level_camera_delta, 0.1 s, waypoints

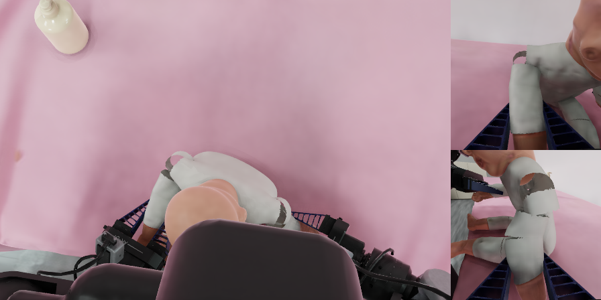R 106 1043 22, -87 16 47, 46 -10 88, 42. L -112 1007 53, 51 16 84, 85 -21 -48, 42. Camera 1126, 0 99 15, 100 0 0

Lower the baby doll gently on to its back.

R496498499494499506458 L505495501500501500458
